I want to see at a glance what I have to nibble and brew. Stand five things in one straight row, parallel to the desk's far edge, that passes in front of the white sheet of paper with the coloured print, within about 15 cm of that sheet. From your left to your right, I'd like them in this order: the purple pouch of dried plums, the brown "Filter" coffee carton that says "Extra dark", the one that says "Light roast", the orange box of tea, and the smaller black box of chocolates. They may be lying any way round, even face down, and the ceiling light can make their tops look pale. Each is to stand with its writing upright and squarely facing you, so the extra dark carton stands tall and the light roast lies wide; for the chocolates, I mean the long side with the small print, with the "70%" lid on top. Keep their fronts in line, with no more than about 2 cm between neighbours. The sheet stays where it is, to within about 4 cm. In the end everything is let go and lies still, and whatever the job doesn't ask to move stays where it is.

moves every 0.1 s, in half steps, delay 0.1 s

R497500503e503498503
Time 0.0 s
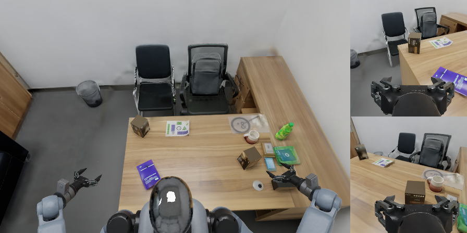C555 R641776350461556573588500547103e618753224 L383779346527561574593502464104e391747205

R488498511499496502500e510492509
R476496524497490503500e521482521
R464496537494486505500e531472535
R450496547491482508500e538466545
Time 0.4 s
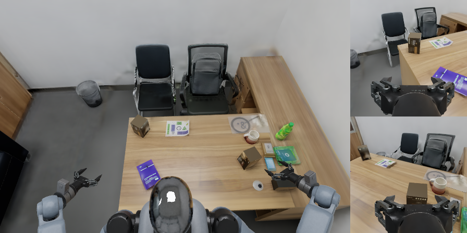C555 R637775354457556571586502551103e621750228 L383779346527561574593502464104e391747205

R439498555489480509500e543458557
R428500559488476511500e546452568
R419504561484474512500e544448580
R408508562482474511500e542444594
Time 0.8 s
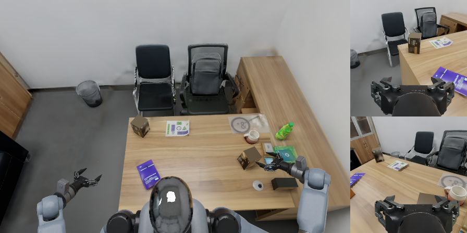C555 R623774366442557558576512564103e629741241 L383779346527561574593502464104e391747205

R395512562479472513500e537440605
R386522557476472511500e529440618
R379526553472472510500e519440629
R373532547470472510500e507444640
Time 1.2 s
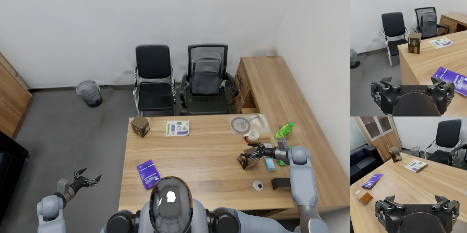C555 R600776378427558536560529575103e636729263 L383779346527561574593502464104e391747205

R365540538468472509500e492448648
R361544531466472508500e479452652
R363544525465474504500e462458653
R357550515465476504500e447468653
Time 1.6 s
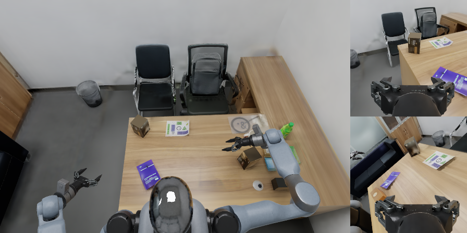C555 R571783386419558506541550576103e633719294 L383779346527561574593502464104e391747205

R356560504464476502500e432476649
R357562496465476498500e416484644
R358562486467478498500e405492632
R363562477468480496500e397500619
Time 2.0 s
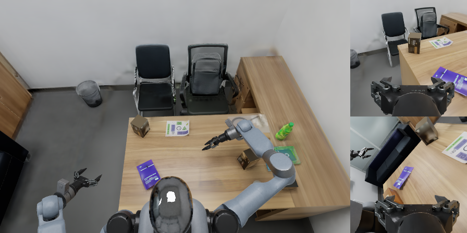C555 R540793387419554478528569567103e619714324 L383779346527561574593502464104e391747205

R369564470471480493500e390508607
R371560465473482494500e385512595
R376556460475482492500e383516581
R384554454480482492500e383520567
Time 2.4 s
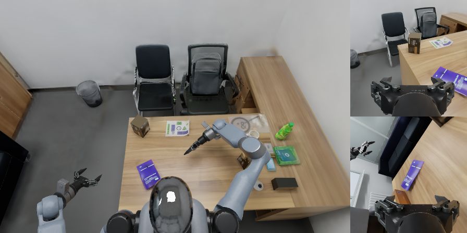C555 R511805381425549456522581555103e596715345 L383779346527561574593502464104e391747205

R391548454481486494500e390520552
R402546451483486493500e395522541
R413540450485486493500e405522532
R422532455489490495500e416518522
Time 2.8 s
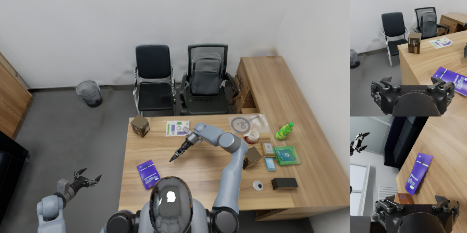C555 R489814371433546442520587546103e574719356 L383779346527561574593502464104e391747205

R435528459491492495500e429516514
R452522466493492496500e443514510
R465516477494494498500e456512506
R479508487e476506503
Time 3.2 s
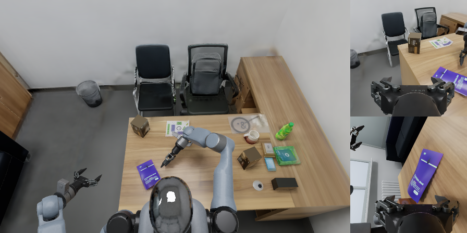C555 R476819363437544435519589542103e560722359 L383779346527561574593502464104e391747205

R493504496e491502501
hold
hold
hold
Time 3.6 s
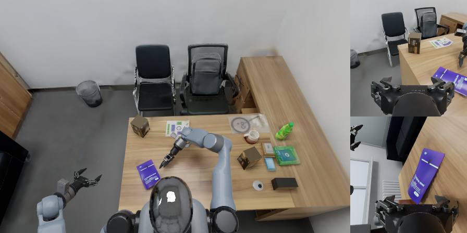C555 R475820362438543435519589541103e558723359 L383779346527561574593502464104e391747205

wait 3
R499508498500500500460
R495514494500500500460
R493530489501500498460
R489540488501500498475
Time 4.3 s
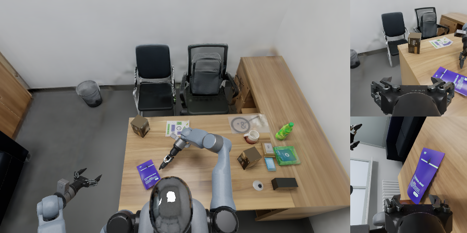C555 R474822361438544435519589541069e557724359 L383779346527561574593502464104e391747205

R489538488500498500487
R491534489500500500495
R489524488e504524499
R484514483e507518498
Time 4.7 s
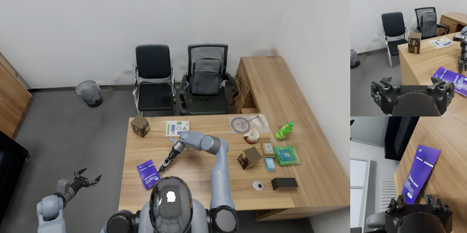C555 R472829359439544435520589542051e555729359 L383779346527561574593502464104e391747205

R481504480
R482500478
R488500484
R490498486
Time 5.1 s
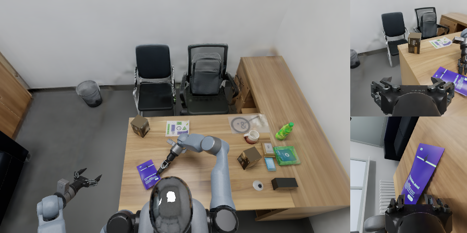C555 R468830355438544435520589542051e556730359 L383779346527561574593502464104e391747205

R488498490
R489498488
R492498491
R492498491
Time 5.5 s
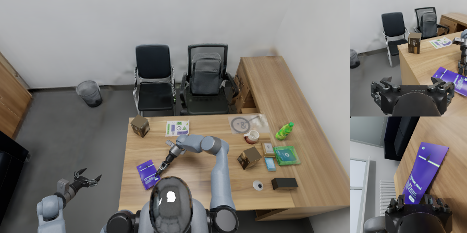C555 R467830353438544435520589541051e556730359 L383779346527561574593502464104e391747205

R492498491
R490498491
R494498494
R497498497
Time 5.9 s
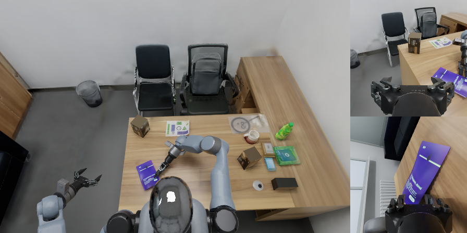C555 R465830352438544435520589541051e555730359 L383779346527561574593502464104e391747205

hold
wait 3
R496500499
R493502496
R492502491
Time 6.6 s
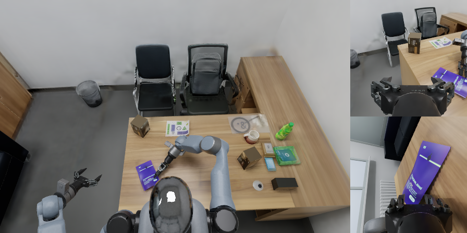C555 R465830351438544435520589541051e555730359 L383779346527561574593502464104e391747205

R491502489
R494502492
R497502495500498500460
R499502496500498500460
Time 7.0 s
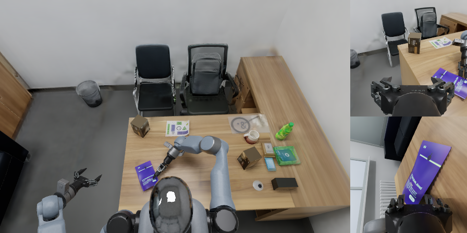C555 R463830350438544435520589542046e555730359 L383779346527561574593502464104e391747205

R499502498499500502460
R501502498499500502478
R502500499498500499490
R502500501500500500495
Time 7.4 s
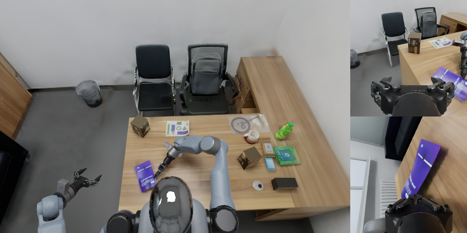C555 R463831350438544434519589541006e555730359 L383779346527561574593502464104e391747205

R502500501500500500495
R500500500500500500495
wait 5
R500492500
R500482500
R500448506500506500496
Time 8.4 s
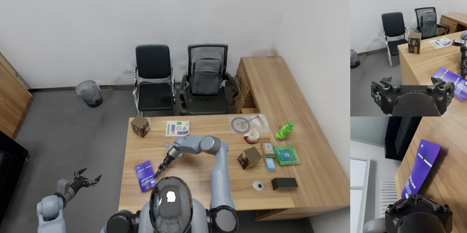C555 R463830350439544434519589542006e556728359 L383779346527561574593502464104e391747205

R497420510500514500496
R496400513499522502496
R496396511499526502496
R499422504498520501496e535424481
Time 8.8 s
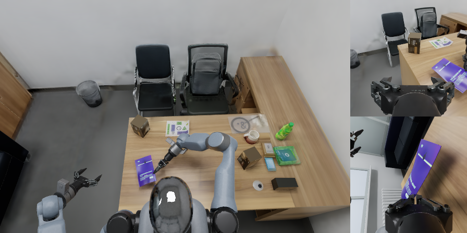C555 R463815354430545444525589539006e564717358 L383779346527561574593502464104e391747205

R499448496498510501496e508442488
R502482494
R499492498
hold
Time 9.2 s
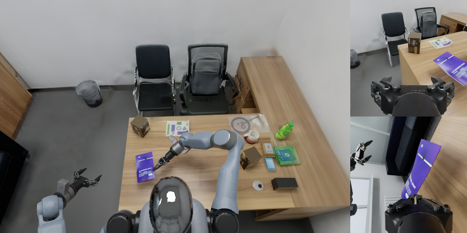C555 R463806354427544448527589536006e568707356 L383779346527561574593502464104e391747205

hold
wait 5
R499500502504500501496
R499500504
R498500508515500505496
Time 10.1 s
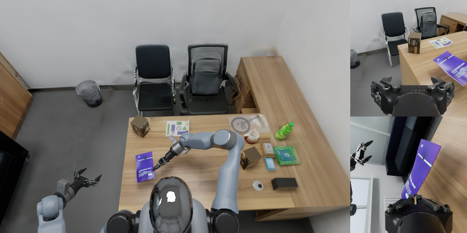C555 R463806354426544449527589537005e568706355 L383779346527561574593502464104e391747205

R495502511527498508496
R495500511531498509496e511480493
R492502512533498510496
R496504513535496509496
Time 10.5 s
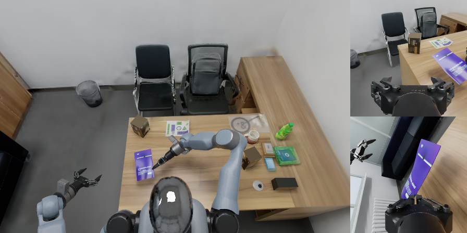C555 R462806357424549457522581554005e570704354 L383779346527561574593502464104e391747205

R494506513535496509496
R492504514534498511496e530506492
R492506512534498511496e533512493
R492508512534498512496
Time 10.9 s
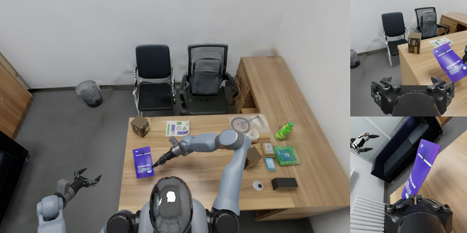C555 R461808361421554470516565574005e574702353 L383779346527561574593502464104e391747205

R491510510534496511496
R492512512533496510496
R494514513533496510496
R495516515534498511496
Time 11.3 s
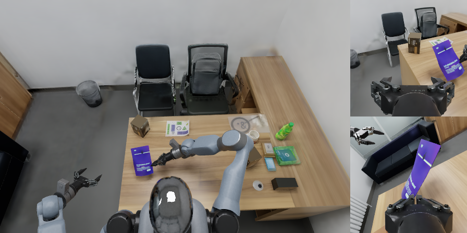C555 R459809365417553481509545589005e577704352 L383779346527561574593502464104e391747205

R495518511534498511496
R493520510534498511496
R493520510533498510496e505526506
R493522510533496510496e503530505
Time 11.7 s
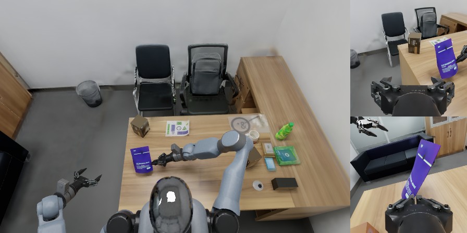C555 R457813368414550494505520598005e577706353 L383779346527561574593502464104e391747205

R493520515534498512496
R494522513531498509496
R495520509525498508496
R495514509521498506496e515540500
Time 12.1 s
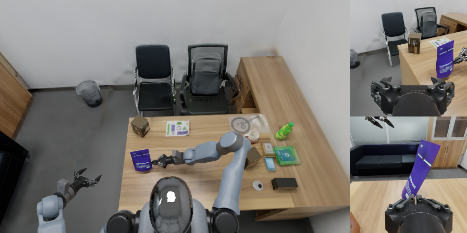C555 R456817371410544504502496600005e577712354 L383779346527561574593502464104e391747205

R498510506511500504496e526538497
R498506508507502504496
R496506507511500504496
R496510507513500504496
